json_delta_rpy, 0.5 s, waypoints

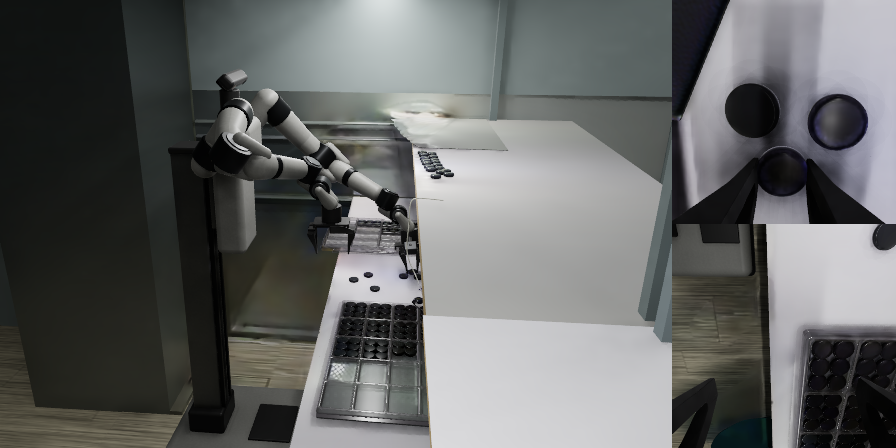R 315 -181 168, 3 0 -100, 100 1 3, 89. L 555 43 15, 12 -19 -97, -99 -2 -12, 29. Camera 482 -1756 826, -9 93 -34, 100 10 0

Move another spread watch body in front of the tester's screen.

{"left": {"position": {"x": -1.5, "y": -4.5, "z": 19.0}, "rotation": {"roll": -0.6, "pitch": 0.0, "yaw": 0.0}, "grip": 0.43}}
